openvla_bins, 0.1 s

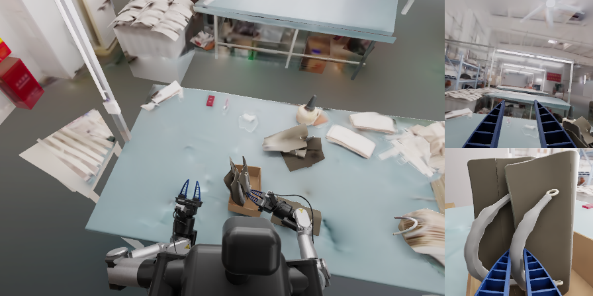R 147 245 1322, -83 -41 37, 55 -69 47, 16. L -137 161 1115, 19 -98 11, 95 15 -29, 40. Camera 1387, 1 -56 -83

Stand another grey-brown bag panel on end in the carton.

129 127 128 128 128 129 0 128 128 128 128 128 128 101
